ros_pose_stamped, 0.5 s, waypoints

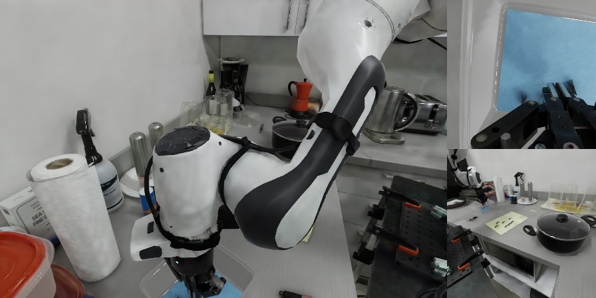R 453 489 41, 1 0 -100, -99 -15 -1, 6. Camera 259 645 495, 56 -69 -47, -77 -63 1
pose: {position: {x: 0.4525, y: 0.4894, z: 0.0415}, orientation: {x: -0.758, y: 0.653, z: -0.003, w: 0.003}}
gripper: {position: 0.0056}

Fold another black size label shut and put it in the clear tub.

pose: {position: {x: 0.4527, y: 0.4890, z: 0.0433}, orientation: {x: -0.758, y: 0.653, z: -0.003, w: -0.001}}
gripper: {position: 0.0192}
